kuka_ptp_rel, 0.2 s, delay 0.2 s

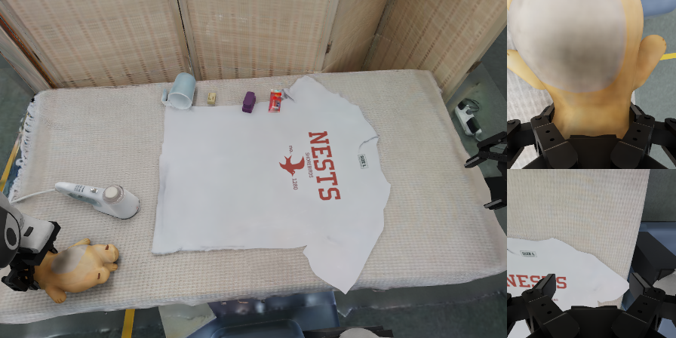R joints -7 -19 -37 -139 1 113 3, 310 -501 255, 0 28 -96, -100 -3 0, 85. L joints 17 5 19 -154 18 147 76, 275 486 51, -26 5 -96, -95 18 26, 72. Camera 94 -10 844, 45 -5 -89, -10 -99 0

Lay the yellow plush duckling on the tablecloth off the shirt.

L: PTP_REL {A1 0.12, A2 0.06, A3 -0.09, A4 0.02, A5 -0.03, A6 0.03, A7 0.00}
L: GRIP(31.5)
